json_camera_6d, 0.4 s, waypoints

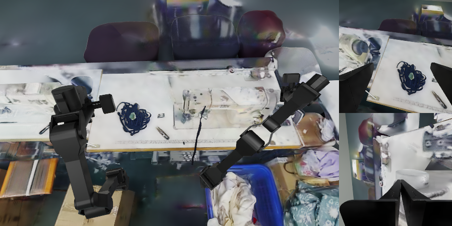R 550 -100 882, 20 -24 95, 3 97 24, 0. L -292 -45 673, -16 -42 89, 98 -20 8, 86. Camera 973, -2 -47 -88
{"right": {"position": [0.550, -0.100, 0.882], "rotation": [0.980, 0.013, -0.199, 0.035, 0.971, 0.237], "gripper": 0.000}, "left": {"position": [-0.292, -0.045, 0.673], "rotation": [-0.143, -0.886, -0.441, 0.977, -0.198, 0.081], "gripper": 0.086}}

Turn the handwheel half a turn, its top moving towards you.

{"right": {"position": [0.549, -0.107, 0.883], "rotation": [0.981, 0.016, -0.196, 0.032, 0.971, 0.238], "gripper": 0.000}, "left": {"position": [-0.292, -0.046, 0.674], "rotation": [-0.144, -0.886, -0.440, 0.977, -0.199, 0.081], "gripper": 0.086}}
